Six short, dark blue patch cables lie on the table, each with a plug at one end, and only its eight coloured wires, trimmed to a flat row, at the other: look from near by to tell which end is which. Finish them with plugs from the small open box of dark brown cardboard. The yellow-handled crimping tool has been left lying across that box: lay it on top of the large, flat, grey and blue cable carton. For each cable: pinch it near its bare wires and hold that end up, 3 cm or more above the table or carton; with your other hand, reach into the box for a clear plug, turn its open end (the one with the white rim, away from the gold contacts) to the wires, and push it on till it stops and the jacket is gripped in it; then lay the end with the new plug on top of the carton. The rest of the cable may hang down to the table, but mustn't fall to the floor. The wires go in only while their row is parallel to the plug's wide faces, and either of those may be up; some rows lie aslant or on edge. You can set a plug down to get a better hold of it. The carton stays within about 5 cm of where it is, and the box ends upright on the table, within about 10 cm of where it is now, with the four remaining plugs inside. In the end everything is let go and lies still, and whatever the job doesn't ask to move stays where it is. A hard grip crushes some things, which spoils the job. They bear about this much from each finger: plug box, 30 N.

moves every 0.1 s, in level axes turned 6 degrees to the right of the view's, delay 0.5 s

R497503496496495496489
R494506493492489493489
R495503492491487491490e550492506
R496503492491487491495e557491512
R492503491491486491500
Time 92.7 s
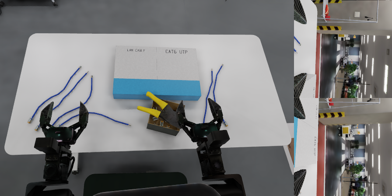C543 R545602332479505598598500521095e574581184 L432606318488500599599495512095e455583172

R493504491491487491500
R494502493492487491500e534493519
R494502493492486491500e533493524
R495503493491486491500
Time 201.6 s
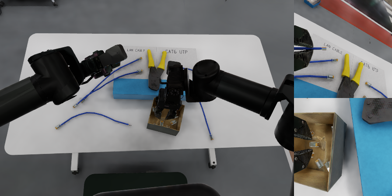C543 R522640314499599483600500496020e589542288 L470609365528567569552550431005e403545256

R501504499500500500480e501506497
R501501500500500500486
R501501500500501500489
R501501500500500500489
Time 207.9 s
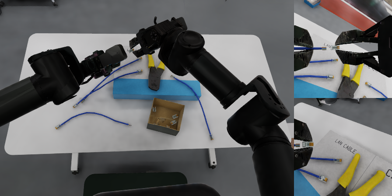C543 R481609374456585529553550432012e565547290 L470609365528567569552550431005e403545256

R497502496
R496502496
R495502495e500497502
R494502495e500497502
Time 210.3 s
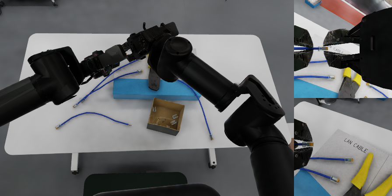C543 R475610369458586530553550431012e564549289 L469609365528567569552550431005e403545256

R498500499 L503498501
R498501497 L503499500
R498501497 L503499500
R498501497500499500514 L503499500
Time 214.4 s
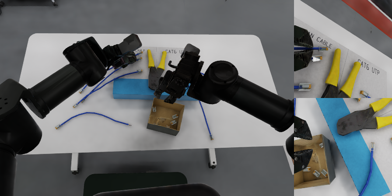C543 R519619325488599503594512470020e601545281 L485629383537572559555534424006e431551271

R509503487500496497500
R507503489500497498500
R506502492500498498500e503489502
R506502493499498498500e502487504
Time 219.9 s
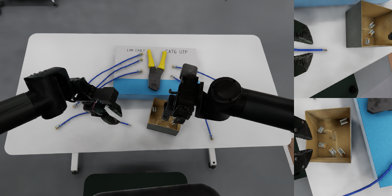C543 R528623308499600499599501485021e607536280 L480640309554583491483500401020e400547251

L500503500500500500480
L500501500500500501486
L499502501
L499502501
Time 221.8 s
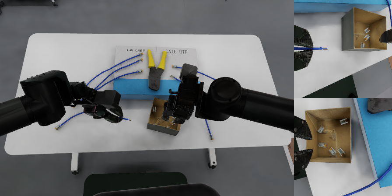C543 R528623308499600499599501485021e607536280 L480627310552585506492512401005e394543246

L506489506516490501497
L506490506516490501497
L507491505516490501497
L508491506515490501497
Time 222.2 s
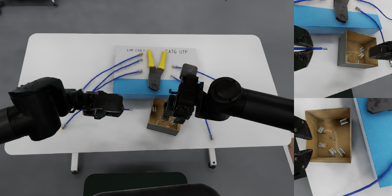C543 R528623308499600499599501485021e607536280 L482616315547582533506534406005e390542241

L508493505515490501497
L507492506516490501497
L506497501508495500497
L505501498
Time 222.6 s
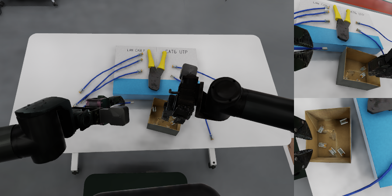C543 R528623308499600499599501485021e607536280 L483611319538572559519556420005e392547240

hold
hold
hold
hold
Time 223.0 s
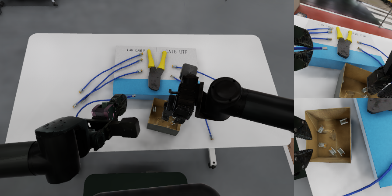C543 R528623308499600499599501485021e607536280 L485609321528559575527571434005e397555240

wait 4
R501511501501502499500
R501522503501503498500
R501532499
R500536499
R500535498
R500533497
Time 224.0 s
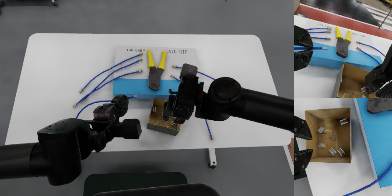C543 R529624309500600501599500483021e606537280 L485609321528559575527571434005e397556240

R500523498
R500515498
R499511499
R499511498
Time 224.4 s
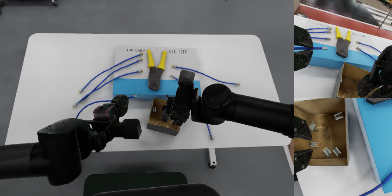C543 R529637309501600501598499482021e604540281 L485609321528559575527571434005e397556240

R499507498500500500480
R499503499500500500480
R499501499500500500486
R499501499500500500489
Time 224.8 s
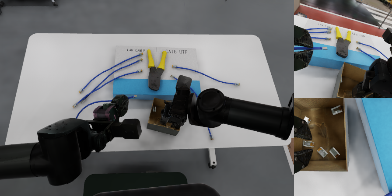C543 R529644309501600500598499482021e602543281 L485609321528559575527571434005e397556240

R499501499500500500489
R499501499500499500489
hold
hold
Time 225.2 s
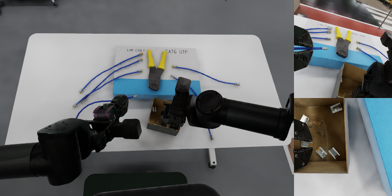C543 R529645309501600500598499481012e601544281 L485609321528559575527571434005e397556240

R499486499
R499471499
R499468502
R499467503
R500465501
R499468503e507481503
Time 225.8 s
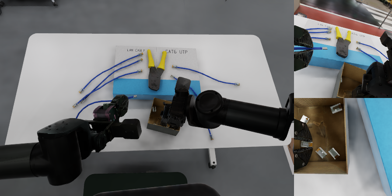C543 R529644308502600500598498482012e602543281 L485609321528559575527571434005e397556240

R495469505500505501490e502482505
R493466508500509500490
R494477506501506500490
R489487509500509500490
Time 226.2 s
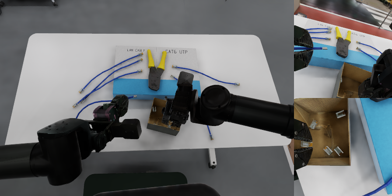C543 R529631308502600500598498482012e604539281 L485609321528559575527571434005e397556240

R485492512499516499490 L499499500e499496503
R480491516499519499490 Le499496504
R480492514499518499490 L498499502
R481492514499518499490
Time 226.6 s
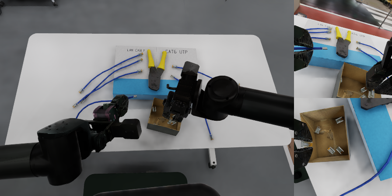C543 R527619311501600500597499474012e604534283 L485609321528559575527571434005e397556240

R481492514499519499490 L500501499
R481492514499519499490 L500500499
R480492514499518500490
R480492514499518500490 L499499501
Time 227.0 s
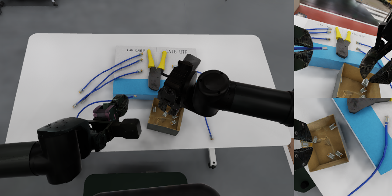C543 R521617316503600498587496451012e597535286 L485608322528559576527571435005e397556241

R481492515499519499490
R480492514499519499490
R481492513499517499490
R487494508499511500490
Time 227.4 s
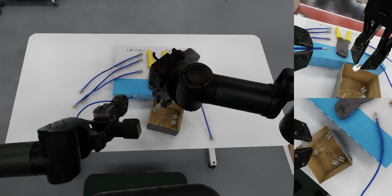C543 R514614322504600496570494429012e587536290 L485609322528559575527570434005e397555241

R488496503500506500490
R489498499500504500490
R488498498500503500490 L500499500500499500497
R491499499
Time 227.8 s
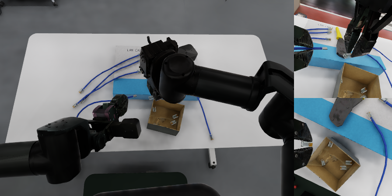C543 R507611328504600493549492413012e577536293 L484609322528559575527570434005e397555241

R492498499500502500490
R493498499500503500490 Le499496503
R492498500500503500490 Le499496504
R492499500 L499499502
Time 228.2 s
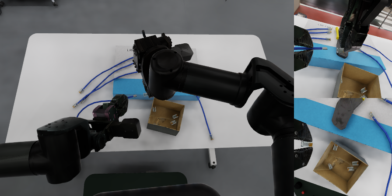C543 R503610328503600493542492410012e571536294 L484609322528560575527571434005e397555241

R496499500
hold
hold
hold
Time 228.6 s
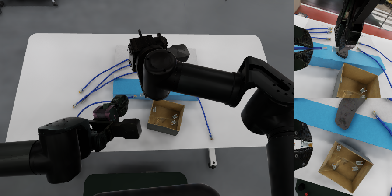C543 R500610328503600492539492408012e568536294 L485608322528559576527571435005e397555241

hold
hold
R499497500496496499490
R499496500493492499490
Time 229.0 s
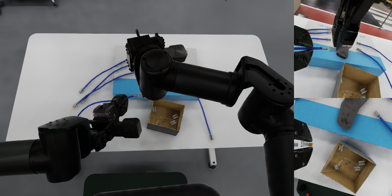C543 R499610328503600492539492408012e566536294 L485608322528559576527570435005e397555242

R500497502496495499490
hold
hold
hold
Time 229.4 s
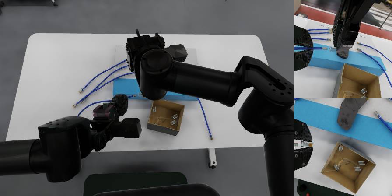C543 R499610327504599490541489409012e566536294 L484608322528559576527571435005e397554242

hold
hold
hold
hold
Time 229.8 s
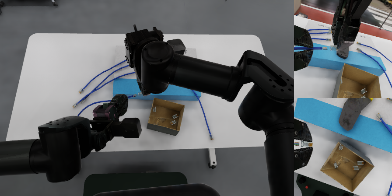C543 R499609328505599487545486412012e565533295 L484608322528559576527571435005e397554242

R497500499
R495500499
R495500498
R497500499
R497500499
R497500499
R496500498
R495500497
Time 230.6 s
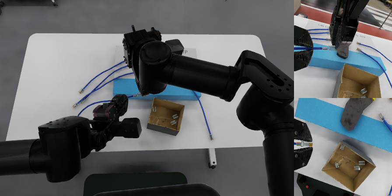C543 R497609327505599487545486412012e564533295 L484608322528559576527570435005e397554242

R494500497502500500490
R494500498504500501490
R494500498505499503490
R494501497505498504490
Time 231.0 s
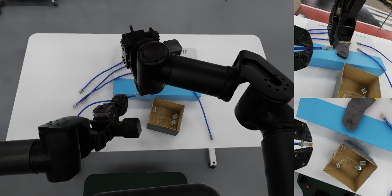C543 R496609327505599487545486412012e563533295 L484608322528559576527571435005e397554242

R495501498498498502490
R495500498491497500490
R494499498490499497490
R493500498493501496490
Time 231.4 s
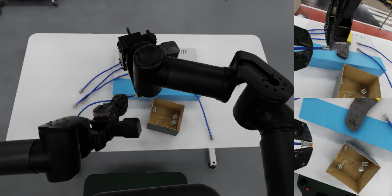C543 R494609326504600491545490411012e562534294 L484608322528559576527571435005e397554242

R494500498497500498490
R497500499
R497499498 L502499500
R497499498 L502499500
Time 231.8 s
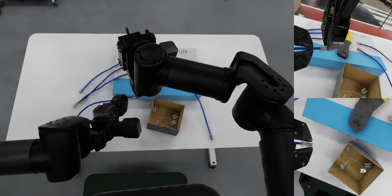C543 R493609325504598483547483413012e560534294 L484608322528560575527570434005e397554242

R497499498 L502499500
R497499498 L502499499
R497499498 L502499499
R498499498 L502499500
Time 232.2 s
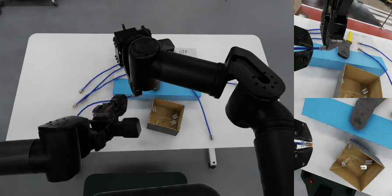C543 R492610325506598481546480414012e556532294 L484609322527560576527571435005e397554242

R498499498 L502499500
R495499497 L502499499
R493499496 L502500499
R491499495 L502499499
R490499494 L503499499
R488499493 L503499499
R500500500500500500490 L504499499
R500500500 L506498499
L506498499
R498500500 L505499499
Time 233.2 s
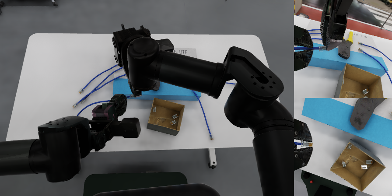C543 R491610325507598481545480413012e556532294 L483609322526560576527571435004e397554242

R498500499 L504499499
R498500499 L504498499
R498500499500500500514 L504498499
R498500499500500500510 L504499499
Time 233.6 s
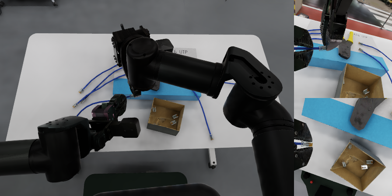C543 R491610325507598481545480413012e555532294 L483609322527560576527571435005e397554242

R498500499500500500508 L504499499
L498501500
L498501500
L498501500
hold
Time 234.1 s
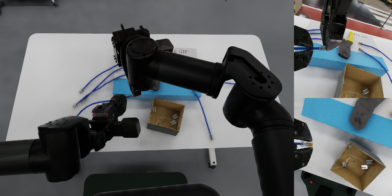C543 R490610325507598481545480413019e555532294 L485608322528559576527571435005e397554242

R503500501
R506500500
R510496503502500500500
R511492506504500501500
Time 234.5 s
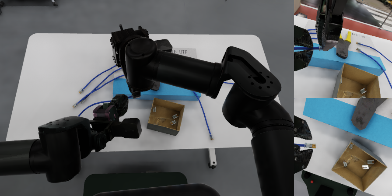C543 R490610325507598481545480413021e555532294 L485608322528559576527571435005e397554242

R520491512509500502500
R528491515513500502500
R535493510510500501500e542506497 L500504511496500498497
R536496503506499500500e540508495 L501508521491501497497
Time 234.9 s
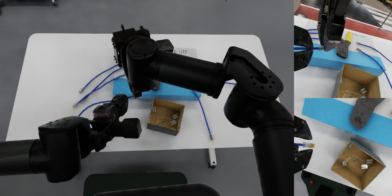C543 R492609325507598482545481413021e558531295 L485608322528559576527571435005e397554242

R535499499504500501500 L500505530491500496496
R535498501504500501500 L501504531492500496496
R537497502504500501500 L501506530491500496496
R536497501504500501500 L500505529491500496496
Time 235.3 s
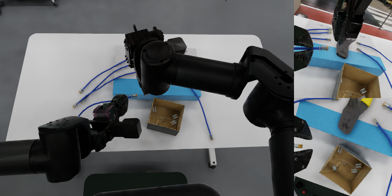C543 R502605331505600497545495411021e570530295 L485610322529562573528568432005e397554243

R536497501505500501500 L500505530491499496496
R536497501505500500500 L501507530491500496496
R536498501504500500500 L501507530491500496496
R534498501504500500500 L499510524494499497496
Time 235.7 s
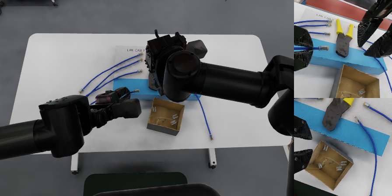C543 R517604331504600503546501411021e585531292 L486614332534570562530555422005e399551248

R531498501504501501500 L500511517496499498496
R526498500503500501500 L501512511497500499496
R521499500502500500500 L501509510498501499496
R515499501 L501506507
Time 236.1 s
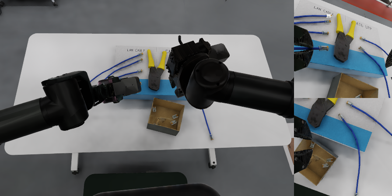C543 R531603332503599510546508411021e599530287 L487618342538577552532541415005e403550254

R507500500 L500507506499500500496
R502500499 L501508504
L501508504
L501508503
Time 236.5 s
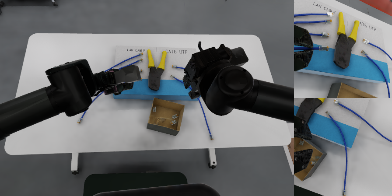C543 R541602333502599515545512412021e608529281 L487622347540578548533536413005e407550257

L502508502
L501508502499500499496
L502508502
L501505501
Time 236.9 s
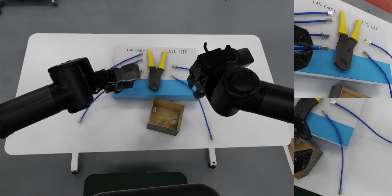C543 R543602333503599515545512412021e610528280 L486625349540578547534536413005e408551258

L502502500
hold
hold
hold
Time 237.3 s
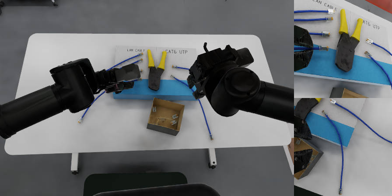C543 R543602333503599515545512412021e610528280 L486628350540579547534534413005e409552258

L501503500
L501506500
L500505499500500500516
L500502500500500500516
L500500501500500500514
L500500501500500500506
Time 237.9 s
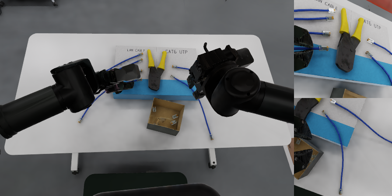C543 R543602333503599515545512412021e610528280 L487628350541578547534534412005e410552258

hold
hold
hold
hold
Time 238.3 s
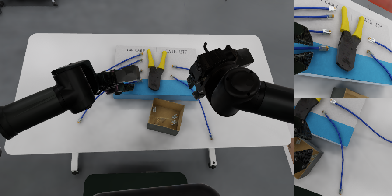C543 R543602333503599515545512412021e610528280 L487630350541579546534534412018e410553258

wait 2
L493478493
L487457486
L481457484
L479472481
L476485478
L484489485
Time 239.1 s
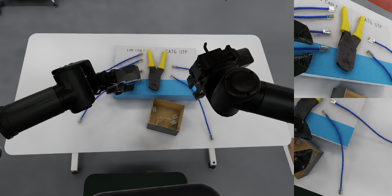C543 R543602333503599515545512412021e610528280 L486628348541579545534533412019e408551257

L487491487
L487493486
L486493488
L491494490
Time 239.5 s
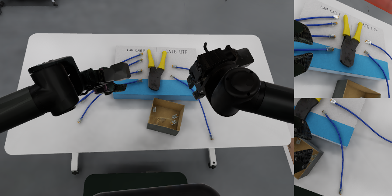C543 R543602333503599515545512412021e610528280 L478616341541579546534534412019e399545251

L493495492
L494496493
L494497494
L495497495
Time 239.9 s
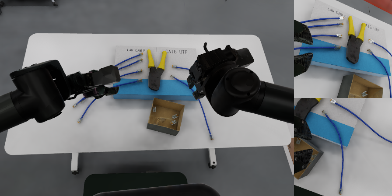C543 R543602333503599515545512412021e610528280 L472613336541579546534534412019e393543246

L495497495
L495496495
L497497496
L499498498
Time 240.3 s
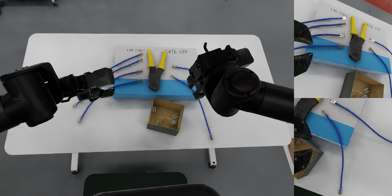C543 R543602333503599515545512412021e610528280 L469612333541579546534534412019e391541243

hold
hold
hold
hold
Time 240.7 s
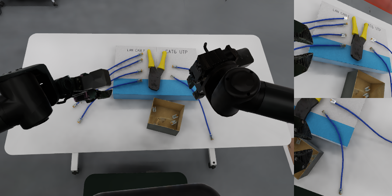C543 R543602333503599515545512412021e610528280 L468611332541579546534534412019e389540241

hold
hold
hold
hold
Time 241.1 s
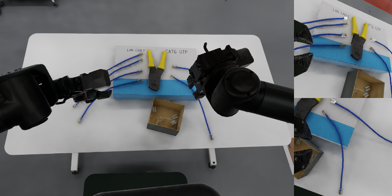C543 R543602333503599515545512412021e610528280 L468610332541579546534534412019e389540240

hold
hold
hold
hold
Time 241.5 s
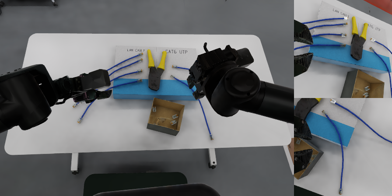C543 R543602333503599515545512412021e610528280 L468610332541579546534534412019e389540240

hold
hold
hold
hold
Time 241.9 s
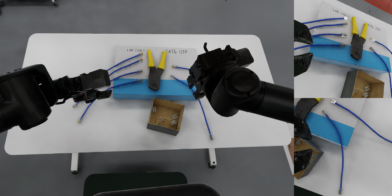C543 R543602333503599515545512412021e610528280 L468610332541579546534534412019e389540240

done
